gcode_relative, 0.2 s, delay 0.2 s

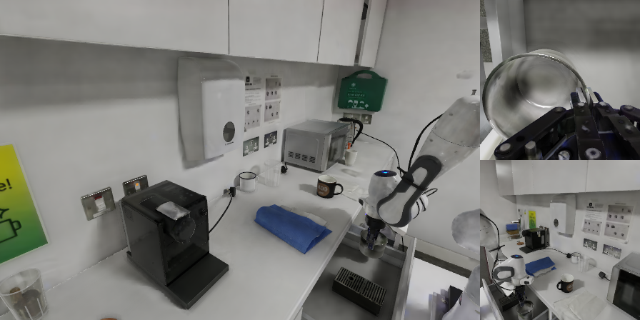R 312 -167 -80, -3 -9 -100, -3 100 -9, 5. Camera 230 783 594, 60 -72 -35, -76 -64 0

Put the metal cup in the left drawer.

G91 G1 X-0.2 Y1.4 Z-7.8 A0.0 B-0.2 C0.0 S0.2
